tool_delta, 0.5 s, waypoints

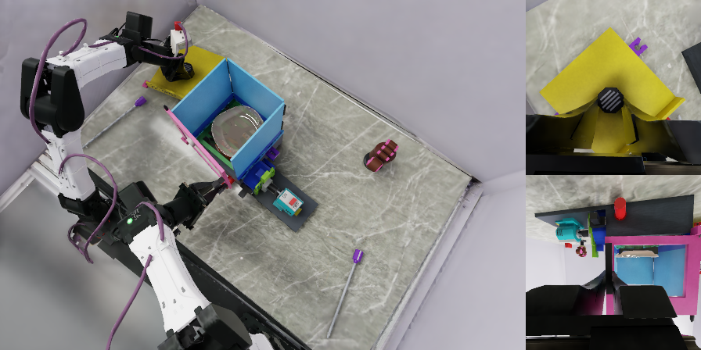R -122 714 148, 51 72 46, -67 0 74, 12. L -257 838 577, 70 67 26, 37 -3 -93, 44. Camera 883, 0 97 25, 100 0 0

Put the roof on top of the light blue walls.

R500500500500500500488 L561521418505503500485
